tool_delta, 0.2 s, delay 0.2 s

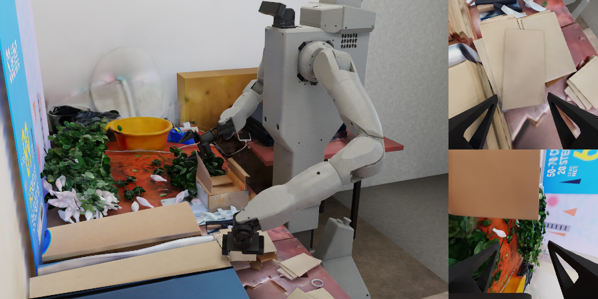R -183 739 2013, -88 38 -30, -36 -93 -12, 89. L 64 865 1362, 4 82 57, 100 -1 -6, 89. Camera 949, 0 34 94, 100 0 0

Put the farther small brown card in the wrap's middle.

R498500499 L495499510500500500500
